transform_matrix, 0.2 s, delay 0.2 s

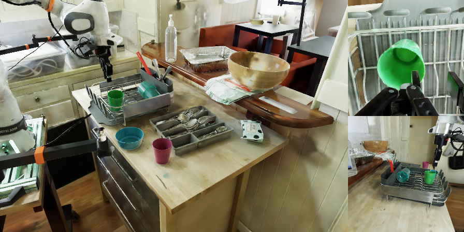R 434 67 211, 3 6 -100, -15 99 5, 33. Camera 314 -1074 684, 32 79 -52, 93 -37 1
matrix: -0.989 -0.148 0.027 0.434 -0.146 0.988 0.058 0.067 -0.035 0.053 -0.998 0.211; gripper: 0.033

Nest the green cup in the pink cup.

matrix: -0.978 -0.209 -0.024 0.446 -0.210 0.977 0.044 0.070 0.015 0.048 -0.999 0.201
